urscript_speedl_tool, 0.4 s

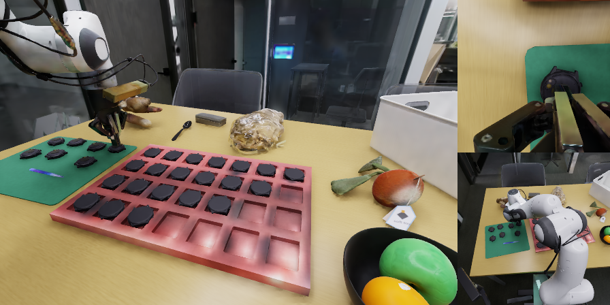R -361 297 646, 0 100 0, -33 0 -94, 0. Camera 330, -1 47 88, 100 2 0

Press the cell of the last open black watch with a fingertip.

speedl(in_tool([-0.028, 0.120, -0.016, 0.00, 0.00, 0.00]), a=5)
rq_move(255)
